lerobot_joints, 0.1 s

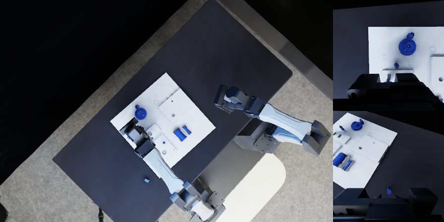R joints 7 76 45 -26 -7 -11, 291 -200 75, 53 19 -83, 34 -94 0, 36. L joints -7 128 106 -50 0 0, 463 190 52, 32 -4 -95, -12 -99 0, 8. Camera 402 99 1428, 5 -6 -100, -75 -66 0
{"right_j1.pos": 7.0, "right_j2.pos": 76.0, "right_j3.pos": 45.1, "right_j4.pos": -25.7, "right_j5.pos": -7.4, "right_j6.pos": -10.8, "right_grip.pos": 49, "left_j1.pos": -7.1, "left_j2.pos": 127.7, "left_j3.pos": 106.4, "left_j4.pos": -50.3, "left_j5.pos": -0.1, "left_j6.pos": -0.3, "left_grip.pos": 11}

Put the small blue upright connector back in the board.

{"right_j1.pos": 6.9, "right_j2.pos": 76.2, "right_j3.pos": 45.1, "right_j4.pos": -25.5, "right_j5.pos": -7.5, "right_j6.pos": -10.9, "right_grip.pos": 49, "left_j1.pos": -7.1, "left_j2.pos": 127.7, "left_j3.pos": 106.4, "left_j4.pos": -50.3, "left_j5.pos": -0.1, "left_j6.pos": -0.3, "left_grip.pos": 11}
